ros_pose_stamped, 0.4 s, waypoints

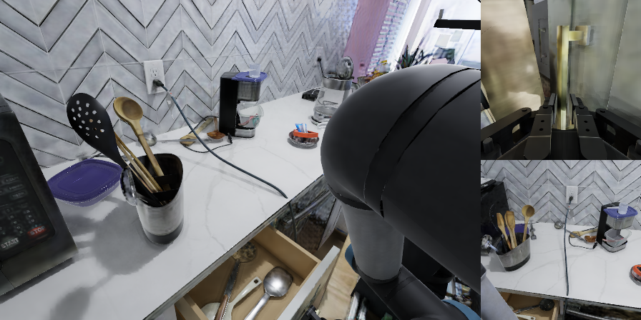R 109 255 -145, 55 -16 -82, 83 0 56, 17. Camera 75 566 464, 57 -63 -53, -72 -70 6
pose: {position: {x: 0.1093, y: 0.2545, z: -0.1447}, orientation: {x: 0.690, y: 0.658, z: 0.152, w: 0.261}}
gripper: {position: 0.0170}

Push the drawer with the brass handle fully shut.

pose: {position: {x: 0.1373, y: 0.2544, z: -0.1447}, orientation: {x: 0.689, y: 0.656, z: 0.159, w: 0.264}}
